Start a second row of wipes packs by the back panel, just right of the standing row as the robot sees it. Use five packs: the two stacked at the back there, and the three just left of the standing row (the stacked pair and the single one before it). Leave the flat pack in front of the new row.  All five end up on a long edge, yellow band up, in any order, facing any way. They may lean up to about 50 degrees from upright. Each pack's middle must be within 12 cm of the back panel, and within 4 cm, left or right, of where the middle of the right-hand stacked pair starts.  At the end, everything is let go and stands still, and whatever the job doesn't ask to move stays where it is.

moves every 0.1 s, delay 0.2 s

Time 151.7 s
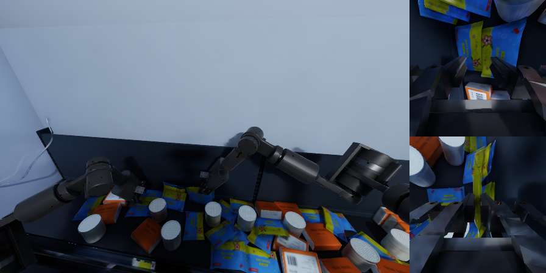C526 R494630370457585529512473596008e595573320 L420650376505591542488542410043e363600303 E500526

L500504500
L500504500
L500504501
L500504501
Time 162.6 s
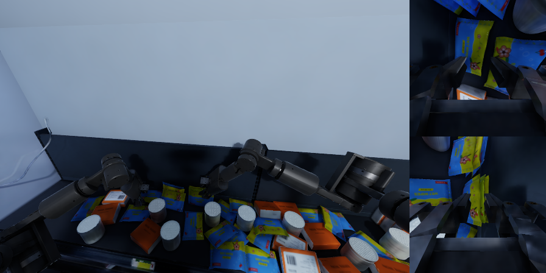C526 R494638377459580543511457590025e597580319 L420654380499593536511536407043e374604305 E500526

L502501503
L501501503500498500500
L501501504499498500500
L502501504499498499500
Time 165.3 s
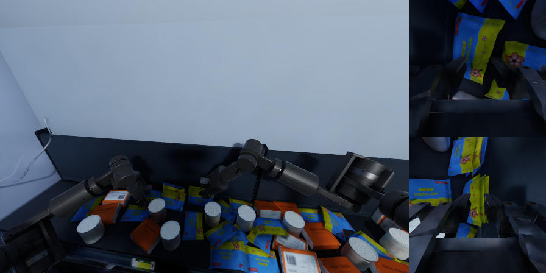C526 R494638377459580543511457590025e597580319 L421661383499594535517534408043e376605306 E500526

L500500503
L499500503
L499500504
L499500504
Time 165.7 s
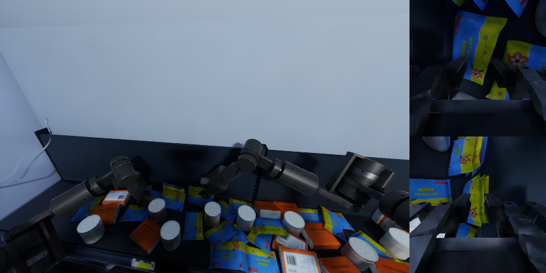C526 R494638377459580543511457590025e597580319 L421662384499594534517534408043e377605306 E500526

L500500502
hold
hold
hold
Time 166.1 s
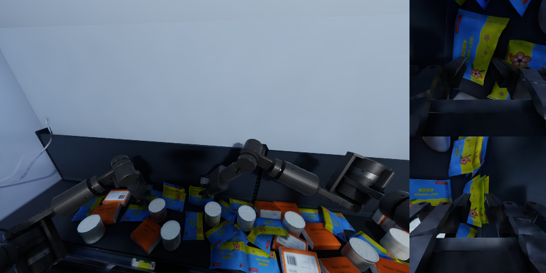C526 R494638377459580543511457590025e597580319 L421662385499594534517534407044e377604307 E500526

L499500502
L499500503
L500500503
L500500503
L500500503
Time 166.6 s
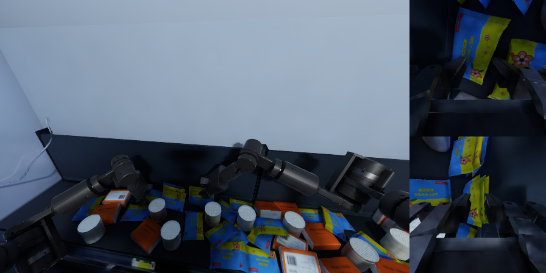C526 R494638377459580543511457590025e597580319 L420662385499594534517534407044e377604307 E500526

L499500503
L499498502503497496500
L499495501507495491500
L498496500508496487500
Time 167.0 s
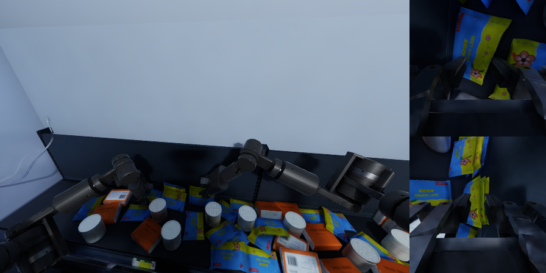C526 R494638377459580543511457590025e597580319 L421662386501594535519534408044e375605305 E500526

L497497500508497485500
L498497500508497484500
L499497500508498484500
L499498501509502486500
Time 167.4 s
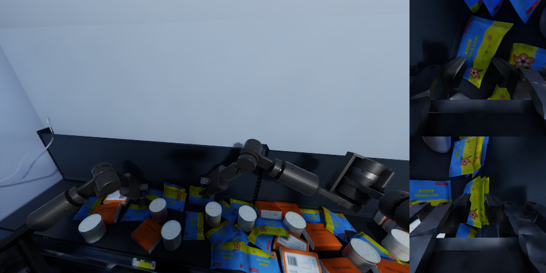C526 R494638377459580543511457590025e597580319 L421660386518586547531540414044e366613294 E500526

L499498501510505487500
L500498501509509491500
L502498501508514495500
L502497502508515498500e477487492
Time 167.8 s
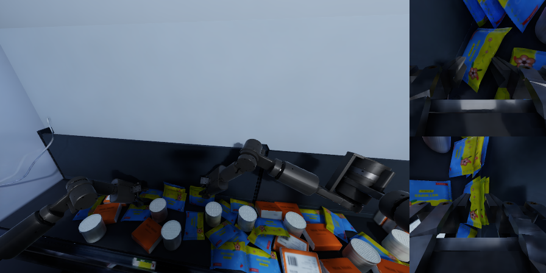C526 R494638377459580543511457590025e597580319 L421658387538574556532546417044e356617282 E500526

L502497501507515499500
L501498501508515500500
L503497500508514500500
L502497499508514500500
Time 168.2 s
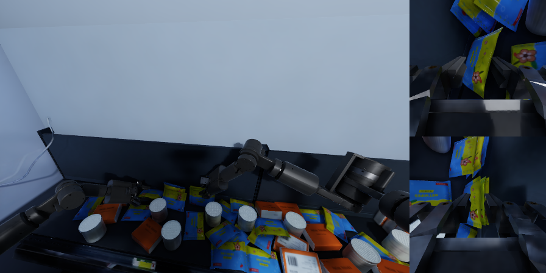C526 R495638377459580543511457590025e597580319 L423656387553566553512557418044e348613278 E500526

L502497499509514499500
L502497499510512499500
L502496498512511500500
L501498499507506500500
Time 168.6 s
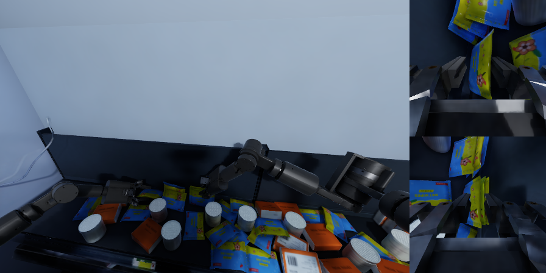C526 R494638377459580543511457590025e597580319 L424655387562560551496567426044e345610277 E500526

hold
hold
hold
hold
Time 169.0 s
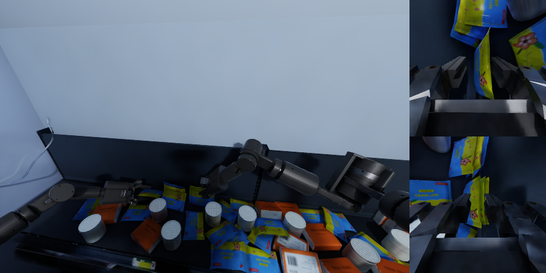C526 R494638377459580543511457590025e597580319 L423654387566555551491573432044e345611276 E500526

L500500501
L501499503
L501500503
L500500504
L500500502
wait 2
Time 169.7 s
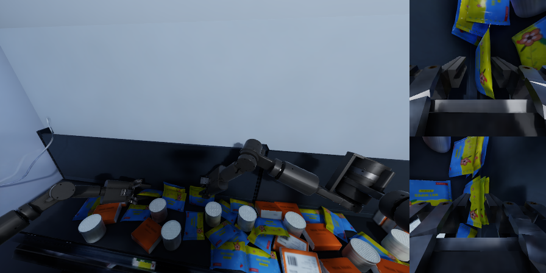C526 R494638377459580543511457590025e597580319 L423654389566556551491573432044e345610278 E500526

hold
L500500502498498503500
L501499503496495506500
L501497504497495507500
L500498504497495507500
L500498504496495507500
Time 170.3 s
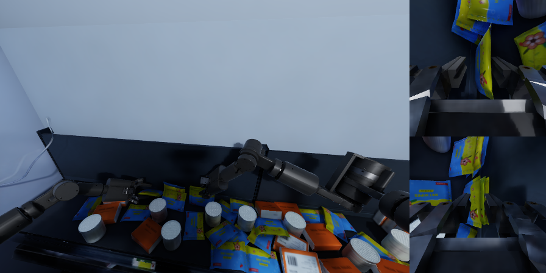C526 R494638377459580543511457590025e597580319 L423654390560561552491569429044e345609280 E500526

L500498504497495507500
L501498504497495507500
L500498504496495507500
L500498503496497505495
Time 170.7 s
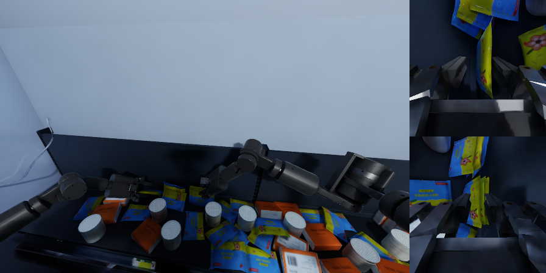C526 R494638377459580543511457590025e597580319 L423653391549570552491564424044e348607284 E500526

L501499502497500502495
L501499502496500501492
L500499501496499502492
L500499502497499502492
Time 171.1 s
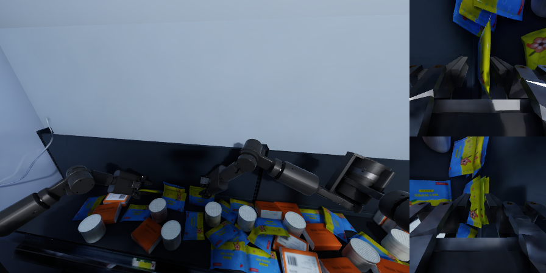C526 R494638377459580543511457590025e597580319 L423652392543575550490559420038e351604290 E500526

L500500502496500501492
L500499501496499501492
L501498501497499502492
L500497501498500501492
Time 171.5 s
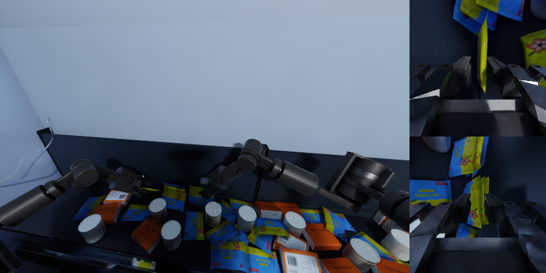C526 R494638377459580543511457590025e597580319 L423652393540580545489553416022e353601294 E500526

L499496500499500500492
L499496498500500500493
L499496498500500500495
L498492498500500500495
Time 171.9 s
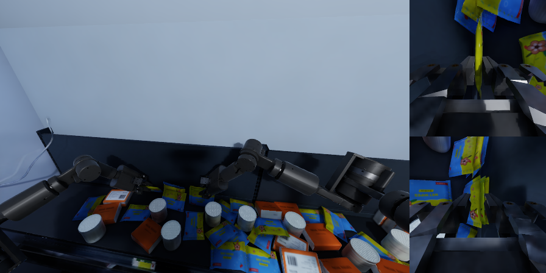C526 R494638377459580543511457590025e597580319 L423651392540581543489551415012e354600296 E500526

L497488496500500500495
L497492497500500500495
L498492497500500500495
L498489496500500500495
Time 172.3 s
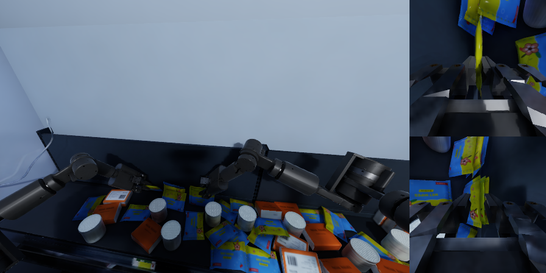C526 R494638377459580543511457590025e597580319 L423648391540581543488551415008e353598296 E500526

L498492498500500500495
L499498500500500500506
hold
hold
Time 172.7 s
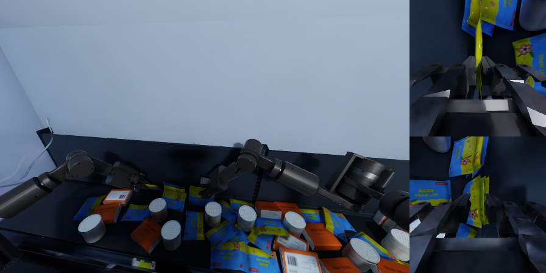C526 R494638377459580543511457590025e597580319 L422644390540581543488551415007e352597296 E500526

hold
R501496498 L499494499
R502491497 L497488499
R503489497501500499500 L496487499
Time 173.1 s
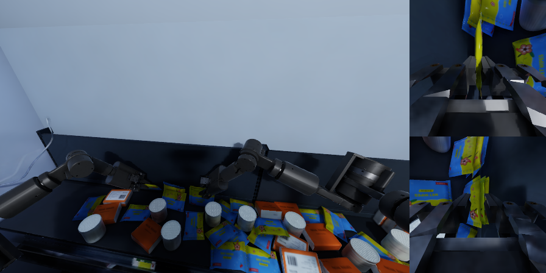C526 R495637377459580543511457590025e597579319 L422644390540581543488551415007e352597296 E500526

R503491498 L497489499
R504491498 L498489499
R505490497499501499500 L499487498
R505490496 L499486498
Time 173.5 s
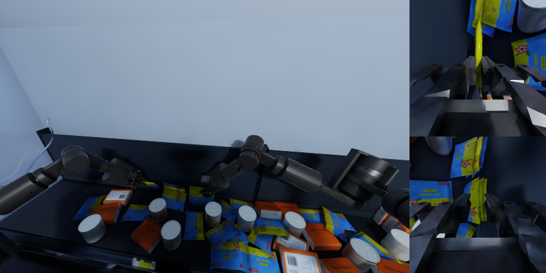C526 R496633375459580544510457589025e598577319 L421639389540581543488551415007e351594297 E500526

R504491497 L499489498
R505492497500500500506 L500489498
R507492497500500500506 L502487497
R508491497 L503487497
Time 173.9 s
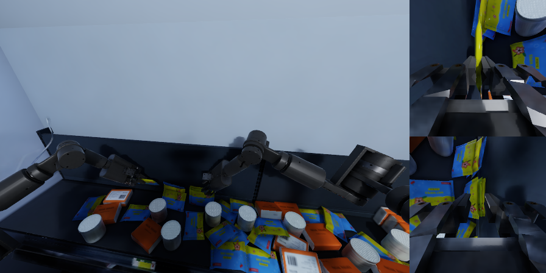C526 R498629374460581543511457590026e599574320 L420633388540581543488551415007e350591298 E500526

R507492497499501499500 L502489498
R507494497 L504490497
R508493496 L506489496
R509493496 L506488496
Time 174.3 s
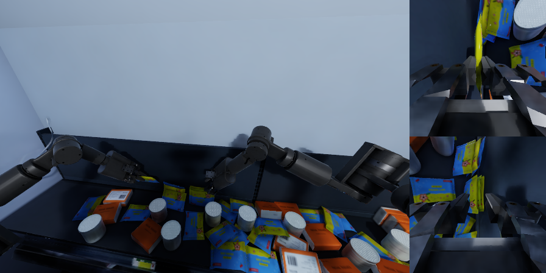C526 R501625373461582543511458590029e601572320 L421628387540581543489551415007e350589299 E500526

R507494497 L505490497499500500500
R508495497500500499500 L507492497e501489506
R510495496 L510491496498500500500e502489506
R510495496 L509491495
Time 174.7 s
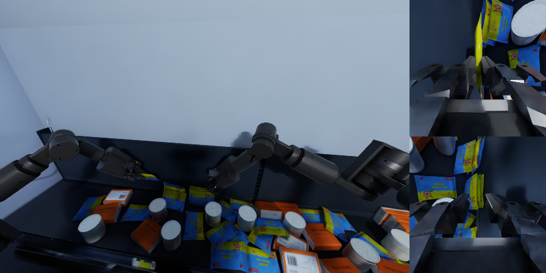C526 R504623371462582543511458590029e604570320 L423623386540581543489551415007e351586300 E500526

R508496497 L508492496498500500500
R509496497499501499506 L509494496
R510496496499501499506 L511494496498500500500
R510496496e506503499 L511494496
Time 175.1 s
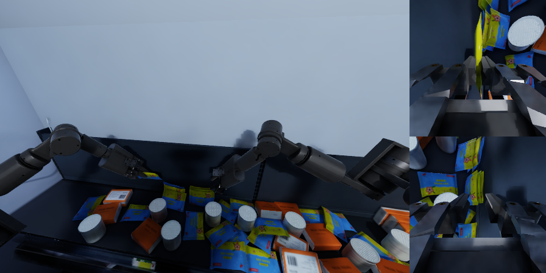C526 R508620369462582543511458590030e607569319 L427619384539582541489548413007e352582303 E500526

R510497497e506504499 L510494496499500501500
R510497497 L510495496498500501500
R511498496500500499500 L512495496
R511498496 L512496496498500500500
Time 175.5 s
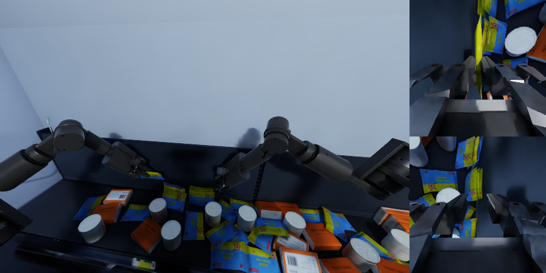C526 R513618368463582543511458590034e610568319 L431617382539584539489546412007e355580306 E500526

R509497497 L510497497e513503507
R510498497499501499500 L511496497e514505507
R511499497 L513497496498500500500
R511498497 L513497495
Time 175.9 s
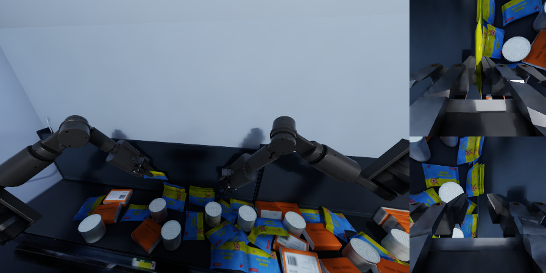C526 R517618366464583542511459590034e614568318 L436615381539585536488544411007e360579309 E500526

R510499497 L511497496498500500500
R510499497500500499506 L511499497
R511499496500501499506 L513499496498500500500e516504507
R512499496 L513498496e519505507
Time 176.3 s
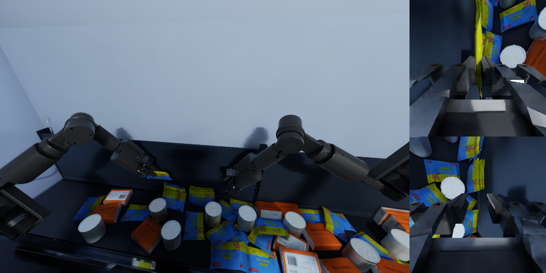C526 R522617365465584542511459591035e617567318 L442614379539586534489541410007e364579311 E500526

R510500497 L511499497498500501500
R510500497499500499500 L511500497
R511500497 L513499496499500500500
R512499497 L514499496498500500500
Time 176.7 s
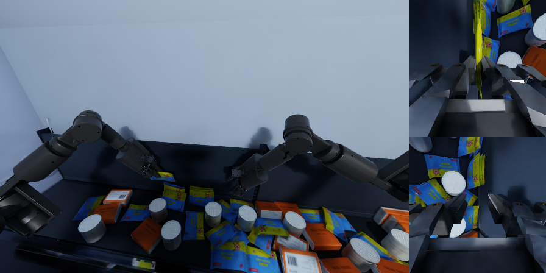C526 R526616363466584542511459591039e621567316 L447613377538587531488538408007e371580314 E500526

R510500497 L512499497e517505505
R510501497 L512500496498500500500e518507504
R511501497500501499500 L513501496
R512500497 L513500496498500500500
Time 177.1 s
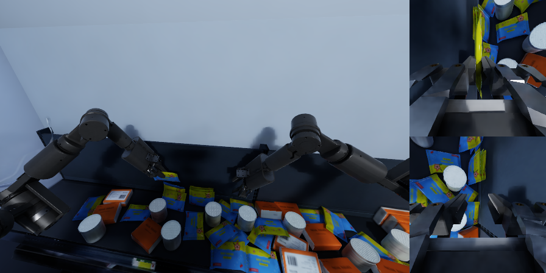C526 R531616362467585542511460591039e625566315 L452613376538588530488536408008e376579316 E500526

R510501497 L511501497
R505501499 L512501497499500500500e516504503
L513501497498500501500e520505503
L514502496
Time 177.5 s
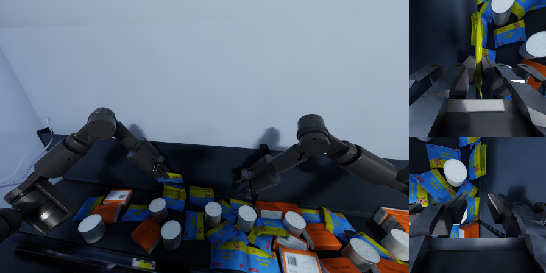C526 R535616361468585542511459591039e628566314 L457613374538588527488534407008e381580317 E500526

L511501497498500500500
L511501497
L513502497498500500500
L514502497e519504501
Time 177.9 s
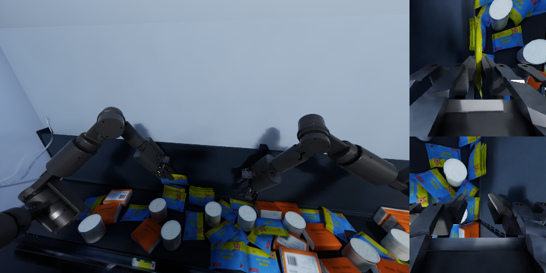C526 R535616361468585542511459591039e629566314 L463613373537589525488531406008e388580319 E500526

L512502497499500500500e519506500
L512503497498500500500
L512503497
Re501494500 L513503497498500501500
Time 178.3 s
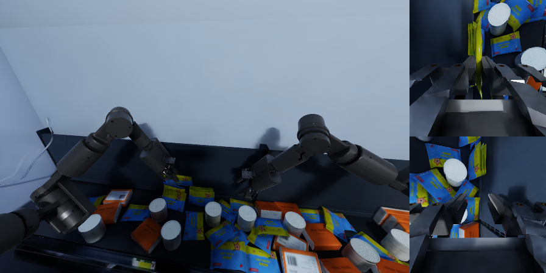C526 R535616361468585542511459591039e629566314 L469614372537590522487528405008e395581319 E500526

Re501493500 L511503497
L512503497498500500500e514504499
L513505497e516505499
L513505497498500500500
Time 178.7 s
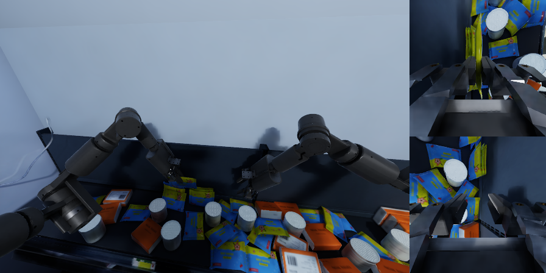C526 R535616361468585542511459591039e629565314 L473615371536591520488526404008e399580320 E500526

L511505498
L511505498
L512506498498500500500
L512507498
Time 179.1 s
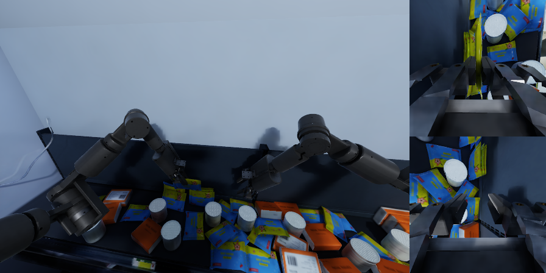C526 R535616361468585542511459591039e629564313 L479617370537591518488524404008e404581320 E500526

L510506498498500500500
L510507498
Re501494500 L510509498
Re501493499 L510509499
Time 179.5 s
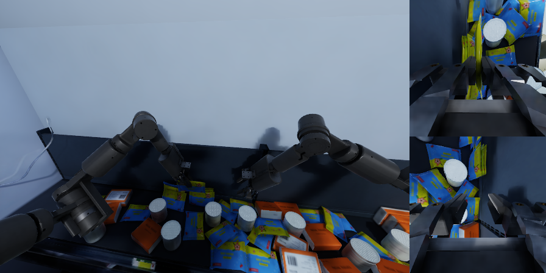C526 R535616361468585542511459591039e629564313 L483620369536592516488521403008e407581319 E500526

L508508500
L507510500
L506513500e499501500
L505514501e497500501
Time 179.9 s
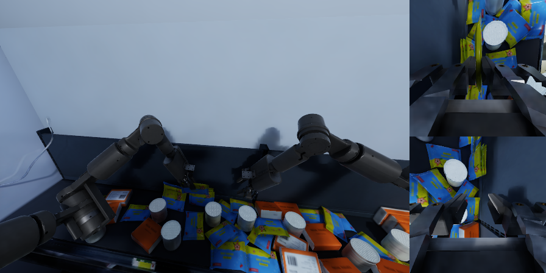C526 R535616361468585542511459591039e630563313 L487623369537592516488521403008e410582319 E500526

L504511501
L502511502498500501500
L501513503
L500512502498500500500
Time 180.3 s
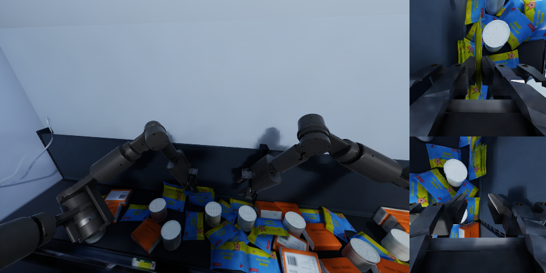C526 R535616361468585542511459591039e630563313 L489628369536592515488520403008e410583319 E500526

L500512502497500500500
L500513502
Re501494500 L501510502498500500500
Re501494499 L501510502e500494502
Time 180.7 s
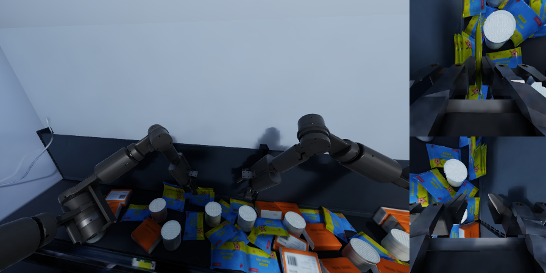C526 R535616361468585542511459591039e630562313 L489634370535593512488517402008e410583319 E500526

L500511502498500501500e499495502
L499509502
L500507502498500500500
L500507502
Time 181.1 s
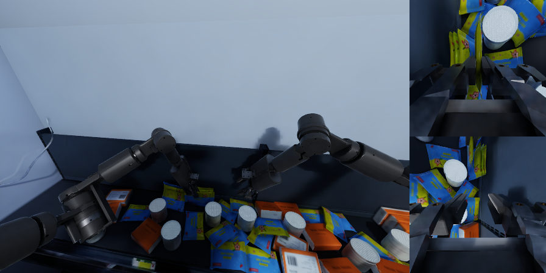C526 R535616361468585542511459591039e630561313 L489638370535593509487514402008e411583319 E500526

L500508501
L501507501499500500500
L501506501e502495501
L500505501499500501500
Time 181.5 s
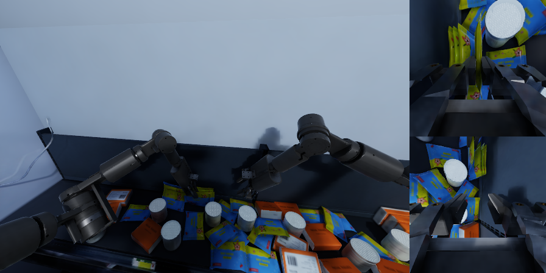C526 R535616361468585542511459591039e630561313 L489641372535593507488512401008e411582319 E500526

L499505501
L501503501
Re501494499 L501503500
Re501493499 L500504500
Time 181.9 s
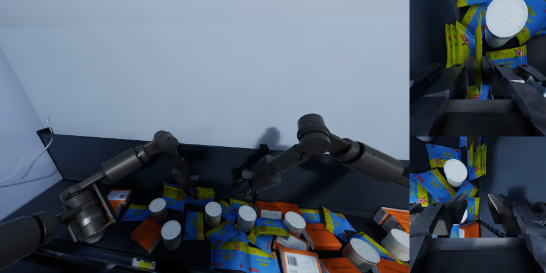C526 R535616361468585542511459591039e630561313 L489643372535594506488511401008e412582319 E500526

L500504501
L500504501
L500504500
L500502500
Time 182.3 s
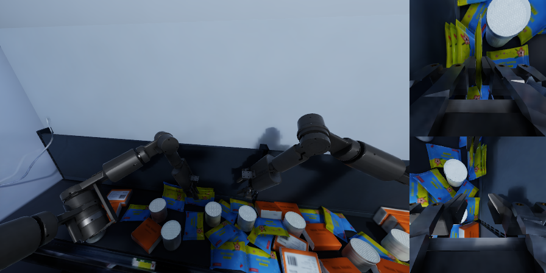C526 R535616361468585542511459591039e630559313 L490644372535594506488511401008e412582319 E500526

L500503500
L500504500
L500504500
L500504501
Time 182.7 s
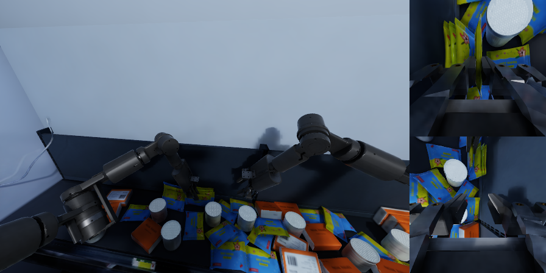C526 R535616361468585542511459591039e630559313 L490645372535594506488511401008e412583319 E500526

L500504501
L500502500
hold
hold
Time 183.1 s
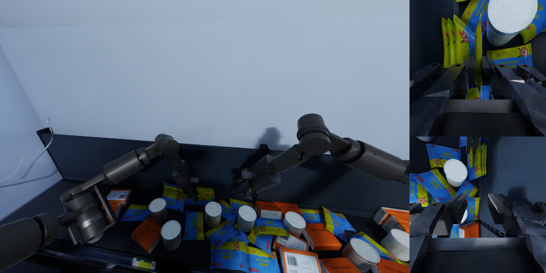C526 R535616361468585542511459591039e630559313 L489646373535594506488511401008e412583318 E500526

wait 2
L500503500
L500505500
L500505500
L500505500
L500503500499501500514
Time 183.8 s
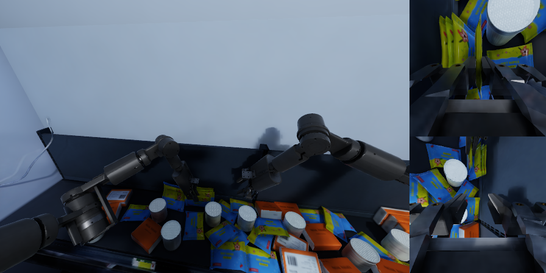C526 R535616361468585542511459591039e630559313 L490647372535594506488511401008e412584318 E500526

L500500500
L500500500500500500512
hold
hold
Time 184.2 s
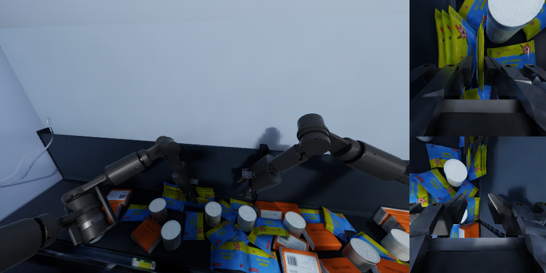C526 R535616361468585542511459591039e630559313 L489649373534594505487510401020e413584318 E500526

hold
hold
L500499503504500499500
L500498505507500499500
L501499506508500499500
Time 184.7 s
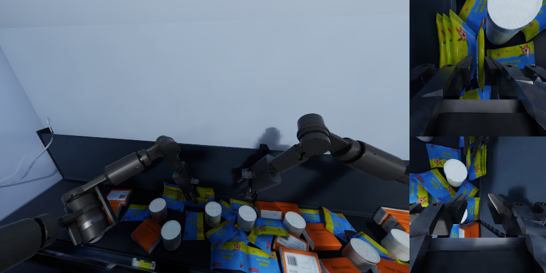C526 R535616361468585542511459591039e630559313 L490648373536593507487513402021e412585318 E500526

L501499506508500499500
L500499506507500499500
L500499506507500499500
L500500506508500499500
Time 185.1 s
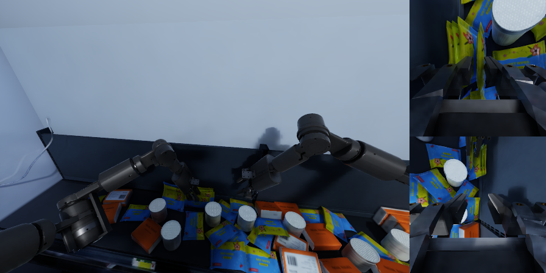C526 R535616361468585542511459591039e630559313 L490647375536592517487523404021e408590317 E500526

L500500506508500499500e494519493
L501493502505500499505e499513495
L500489498503499499505
L500487498502500500505
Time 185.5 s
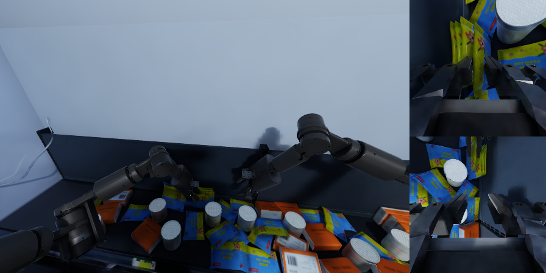C526 R535616361468585542511459591039e630559313 L490647376537589526487533407021e405595315 E500526

L499488497501500500500
L500486497
L500486497502500500500
L499490498
